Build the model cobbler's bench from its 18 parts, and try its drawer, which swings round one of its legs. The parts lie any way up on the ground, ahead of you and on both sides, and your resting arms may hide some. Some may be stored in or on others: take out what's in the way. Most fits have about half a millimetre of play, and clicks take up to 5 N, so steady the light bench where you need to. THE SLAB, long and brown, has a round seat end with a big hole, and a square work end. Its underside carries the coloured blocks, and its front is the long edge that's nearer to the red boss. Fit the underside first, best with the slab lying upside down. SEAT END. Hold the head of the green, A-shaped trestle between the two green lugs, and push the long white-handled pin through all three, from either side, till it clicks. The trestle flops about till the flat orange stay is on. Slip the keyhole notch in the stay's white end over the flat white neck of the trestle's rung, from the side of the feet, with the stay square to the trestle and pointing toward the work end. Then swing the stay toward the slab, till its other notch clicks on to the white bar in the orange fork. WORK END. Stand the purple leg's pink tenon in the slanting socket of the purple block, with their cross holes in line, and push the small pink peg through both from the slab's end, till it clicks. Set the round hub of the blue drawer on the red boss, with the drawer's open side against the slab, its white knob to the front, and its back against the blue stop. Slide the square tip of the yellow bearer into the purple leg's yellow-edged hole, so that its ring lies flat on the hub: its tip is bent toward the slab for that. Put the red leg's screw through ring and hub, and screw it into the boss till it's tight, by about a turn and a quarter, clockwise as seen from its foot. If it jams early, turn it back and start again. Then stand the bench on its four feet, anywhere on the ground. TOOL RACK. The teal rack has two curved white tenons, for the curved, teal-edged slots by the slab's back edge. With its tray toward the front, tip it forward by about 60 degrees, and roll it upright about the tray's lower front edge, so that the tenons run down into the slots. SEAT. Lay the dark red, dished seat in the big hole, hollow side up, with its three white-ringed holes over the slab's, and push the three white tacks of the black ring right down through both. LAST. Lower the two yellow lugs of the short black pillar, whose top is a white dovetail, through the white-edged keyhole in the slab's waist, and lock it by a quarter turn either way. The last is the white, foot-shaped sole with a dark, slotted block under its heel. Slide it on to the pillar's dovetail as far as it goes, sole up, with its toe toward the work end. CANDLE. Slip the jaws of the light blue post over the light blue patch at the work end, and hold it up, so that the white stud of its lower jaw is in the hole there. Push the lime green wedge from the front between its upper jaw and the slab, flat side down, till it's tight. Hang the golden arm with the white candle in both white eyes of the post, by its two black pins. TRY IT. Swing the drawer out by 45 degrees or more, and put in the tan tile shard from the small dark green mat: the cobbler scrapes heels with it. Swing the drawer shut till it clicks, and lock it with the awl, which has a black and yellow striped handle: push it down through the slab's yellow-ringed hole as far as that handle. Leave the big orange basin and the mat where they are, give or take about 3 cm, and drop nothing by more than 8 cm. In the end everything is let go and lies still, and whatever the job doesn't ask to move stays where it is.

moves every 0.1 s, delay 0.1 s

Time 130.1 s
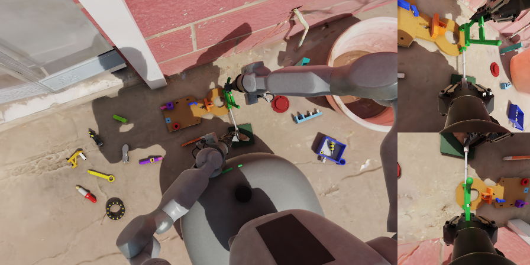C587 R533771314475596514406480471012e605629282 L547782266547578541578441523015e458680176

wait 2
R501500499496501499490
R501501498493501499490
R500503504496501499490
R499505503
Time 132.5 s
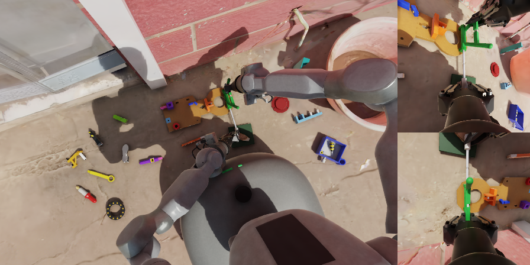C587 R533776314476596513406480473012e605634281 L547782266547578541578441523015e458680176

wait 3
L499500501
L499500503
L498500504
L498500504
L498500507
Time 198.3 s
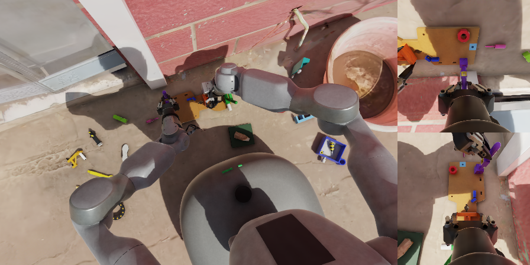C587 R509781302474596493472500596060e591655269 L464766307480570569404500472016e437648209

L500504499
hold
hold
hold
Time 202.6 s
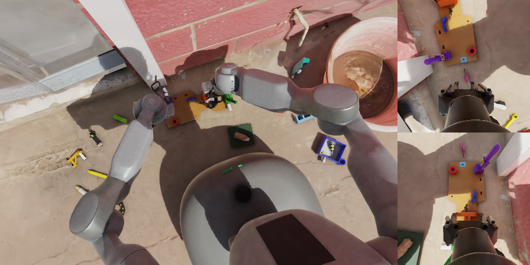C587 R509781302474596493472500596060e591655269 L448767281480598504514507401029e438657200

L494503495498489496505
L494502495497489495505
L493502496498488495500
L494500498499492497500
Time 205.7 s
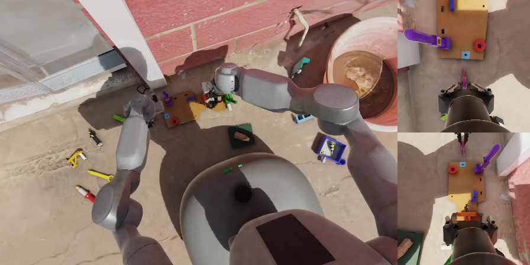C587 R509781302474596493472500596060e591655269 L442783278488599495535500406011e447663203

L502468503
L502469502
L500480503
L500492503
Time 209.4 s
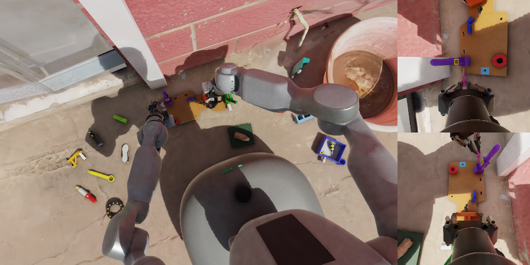C587 R509781302474596493472500596060e591655269 L450782297484585551523553418011e451675180

L502500501
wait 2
L502500501
L504500502
L505500502
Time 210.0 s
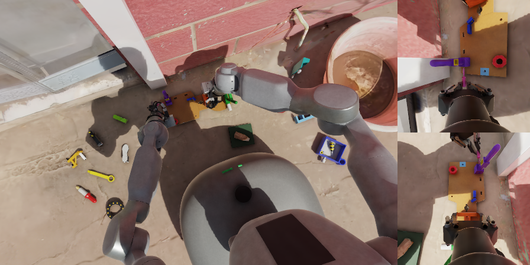C587 R509781302474596493472500596060e591655269 L450782297485585551523553418011e451676180

L504500502
L503500501
L504500502
L504500502
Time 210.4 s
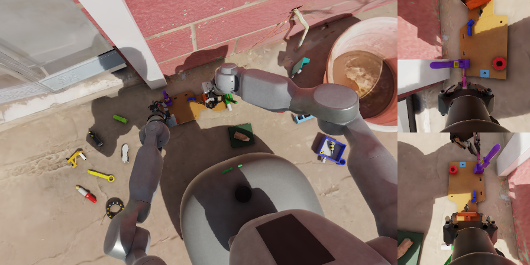C587 R509781302474596493472500596060e591655269 L452782298485585551524553419011e452676181

L505500502
L502499502
L502499501
Le504503499
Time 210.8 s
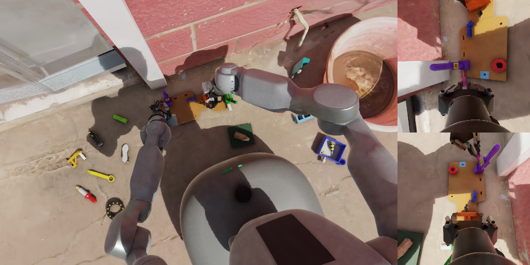C587 R509781302474596493472500596060e591655269 L453782298485585551524553419011e452676181

hold
hold
hold
hold
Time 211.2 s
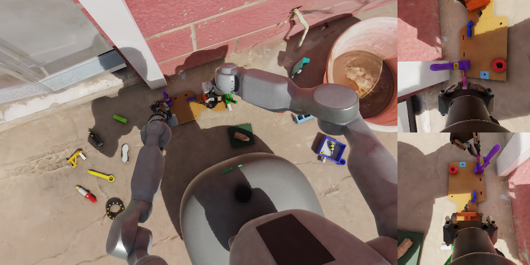C587 R509781302474596493472500596060e591655269 L453782298484585551524553419011e453677180

L505500502
L510500504
L509500504
L508500503
L506500503
L508499503
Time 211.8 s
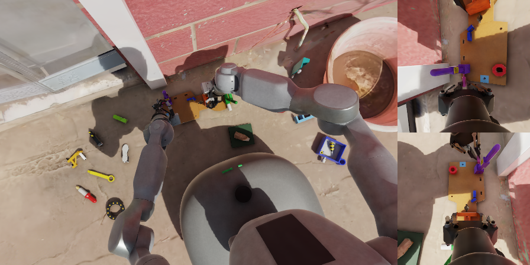C587 R509781302474596493472500596060e591655269 L456782299485585551524553419011e454677181

L505499502
L504499502e508504499
L506500503e509505499
L507500503
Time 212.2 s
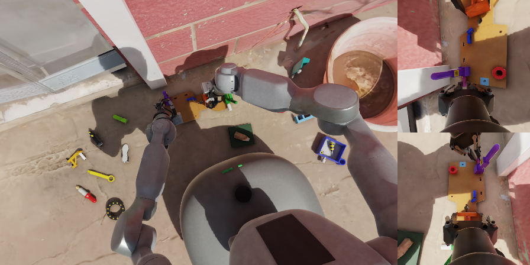C587 R509781302474596493472500596060e591655269 L458782300485585550523553418011e456678182

L505500502
L504500501
L504500501
L504500501
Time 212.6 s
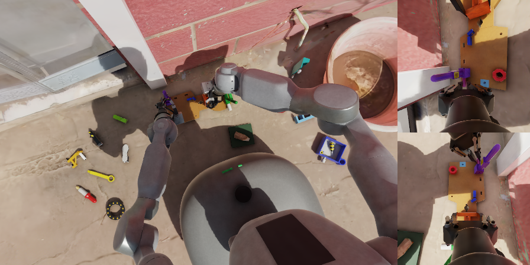C587 R509781302474596493472500596060e591655269 L458782300484585550524553418011e457679182

L504500501
L503500501
L503499501
L503500501
L503500501
L502500501
L502499501
L502500501
L502500501
L502500500
L502500500
L502499500
L502499500
L502500501
L502500501500500500514
L502500500500500500508
L501500500500500500505
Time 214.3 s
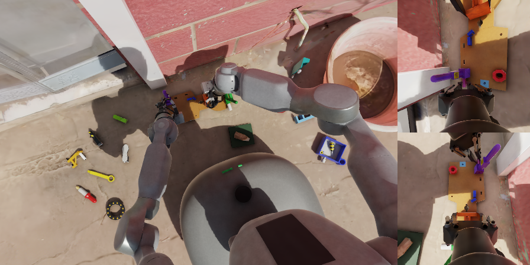C587 R510781302474596493472499596060e591655269 L460782300485585551524553419016e458679182

L492500497
L493500497
L494501498
L497501499
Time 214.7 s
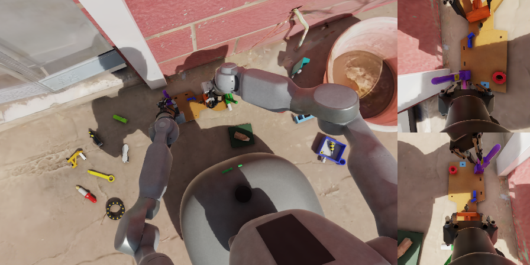C587 R510781302474596493472500596060e591655269 L460782301485585551523553419019e458679182

L497501499
L498500499
hold
hold
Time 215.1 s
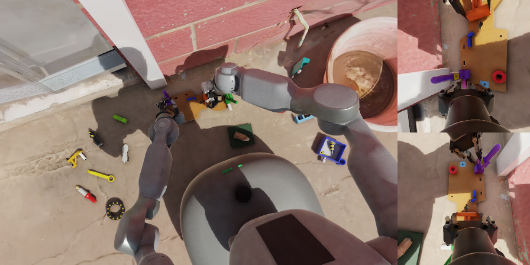C587 R510781302474596493472500596060e591655269 L460782300485585551524553419019e458679182

hold
hold
R499500499500500500515
R499500499500500500515
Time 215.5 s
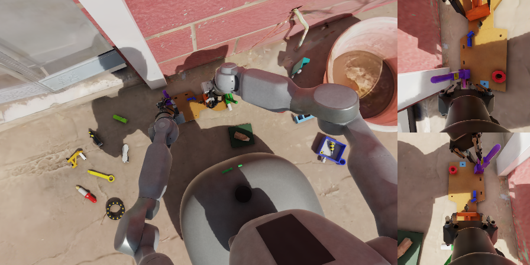C587 R510781302474596493472499596060e591655269 L460782300485585551524553419019e458679182

R499500499500500500513
R498499499499500500505
R498499499
R497499499
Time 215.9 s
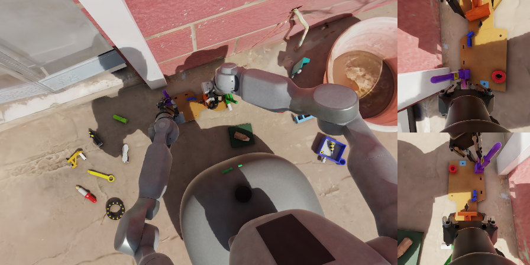C587 R510781302475597493472500596073e591655269 L460782300485585551524553419019e458679182

R497499499
hold
hold
hold
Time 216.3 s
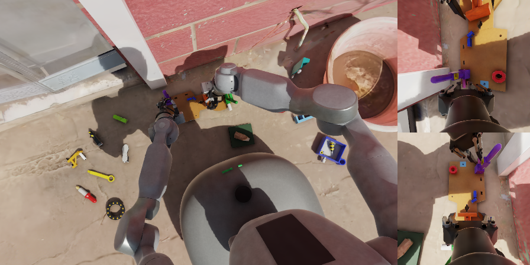C587 R509781302475596493472500596073e592655269 L460782300485585551524553419019e457679181

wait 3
R504487501 L501494497
R507475502 L502488493
R518462501500503500500 L506475487
R527456495500507500500 L509465482
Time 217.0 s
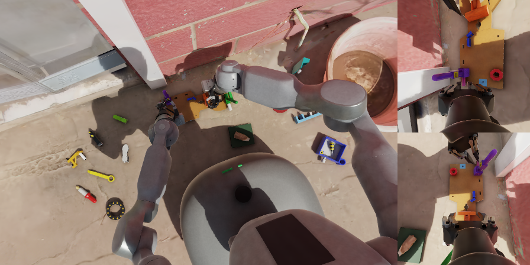C587 R511774302475597493473500596073e597652271 L460779297484585550524552418019e456679179

R530463491500509500496 L508475491
R529472489500509500500 L506489501e506505491
R528477486499509500500 L502499501e512507495
R520485490499506501500 L502501500
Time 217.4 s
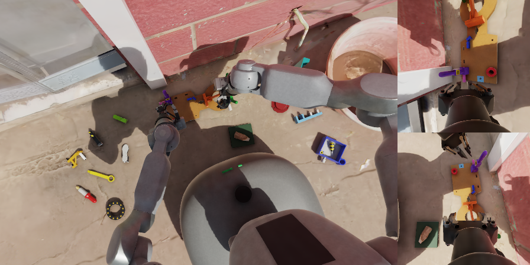C587 R521760299474597496486501599071e615645274 L461772294484585551523553418019e453678173

R527488493501505498500
R531487486500509498500e517456513
R536482487500509498500 Le509505497
R528491487499505498500 Le511506496
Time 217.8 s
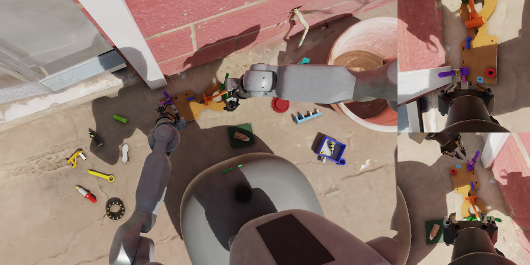C587 R532752296474596500500500600070e623629279 L461771294484585551523553419019e455679172

R526491488499506498493e516477501 L501501498
R528485488500509499493e520472500
R535484486500510499495
R526491487499507499500
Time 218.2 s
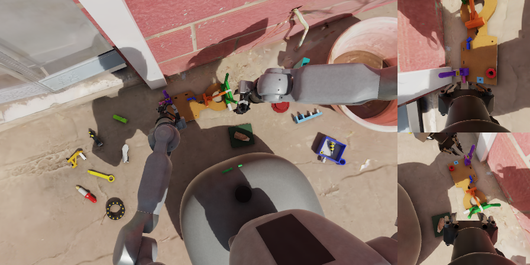C587 R542747292475597503512501599064e631620279 L462772294485585551524553419019e457680171

R524490487499508499495e518483495 Le511506497
R528487488500510499495e522480493 Le512506497
R536487484499510499500
R526492487499507499500
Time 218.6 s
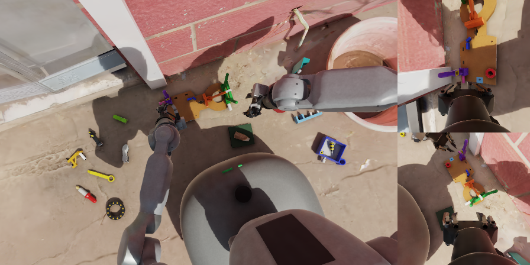C587 R551743288476597505523501597060e639615276 L462772294485585551524553419019e459681171

R525492488499508500500
R528490486499511500500e522483489
R535489485499513499500e524479486 Le510505498
R525494488500507499500 Le511506497
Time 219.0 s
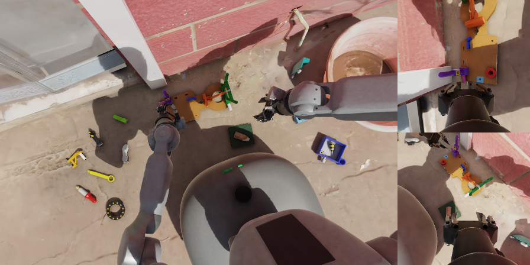C587 R563738284478597508539501592060e650610270 L461771294484585551523553419019e460681170

R525497486499507499492
R530494486499510499492e521488484
R535493484499513500495e525485479
R525497487499508500500
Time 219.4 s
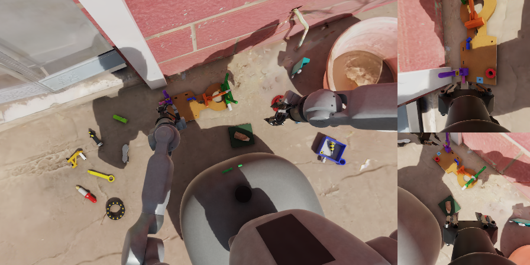C587 R572736280479597510549501587053e657606265 L462772294485585551524553419019e461682170

R526499485498508499500
R530498486499511499500e520493480 Le510504498
R535498483499513499500e525492473 Le510505498
R524500486499508499500
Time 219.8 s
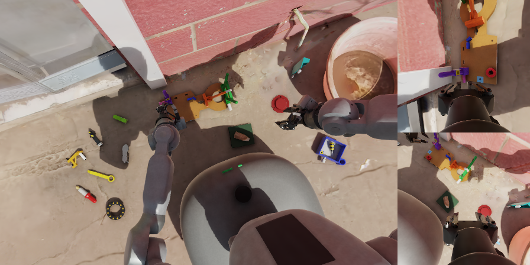C587 R585735275482598513563501578053e665603256 L462772294485585551524553419019e463683169

R523501487499509500492
R529501487500511500492
R536503483499513500494e525499465
R523502488499509500500e514497479
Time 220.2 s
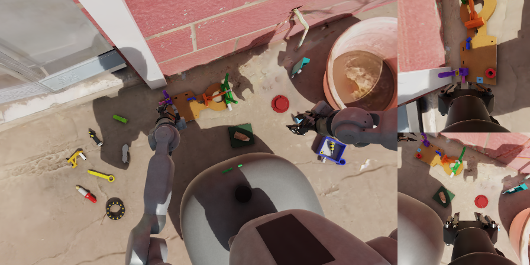C587 R594736271484598514571501570046e672603248 L462772294484585551524553419019e464683169

R523504487499508499500
R528505485499510499500 Le508503499
R535507482499513500500 Le508503499
R523505488499509500500
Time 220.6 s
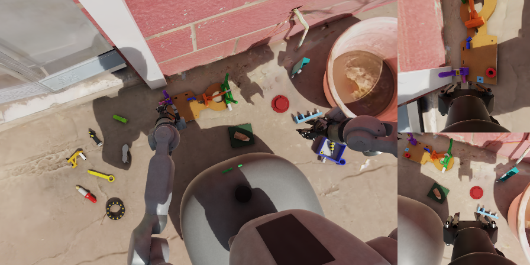C587 R605737266487598516580501560046e679603237 L462772294484585551523553419019e465684169

R522507488499510500492
R527509488500511500492
R535512483499513499494
R525508488499509499500
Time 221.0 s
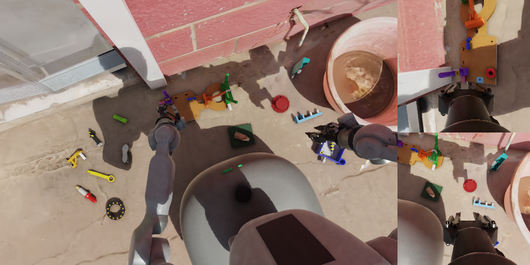C587 R616741261490598517589501545038e684605223 L462772294484585551524553419019e466684169

R524510489499509499500
R528513488499511499500
R535516484499512499500
R524511488499508500500
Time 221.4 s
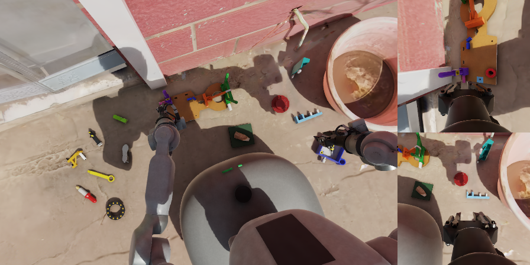C587 R625744258492598518594501535038e686605215 L461772294484585551524553419019e466684169

R524513488499509499493e501494497
R528515488500510499493e500493503
R533518486499510498495
R523512492499507499500
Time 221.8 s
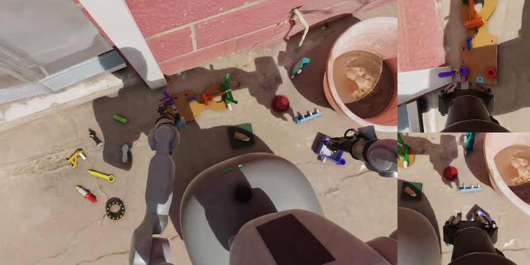C587 R635750253495598518598501522033e686604212 L462772294484585551524553419019e466684169

R522514490499507499500
R526518488500510499500
R531521485499510499500
R523515488498506499500
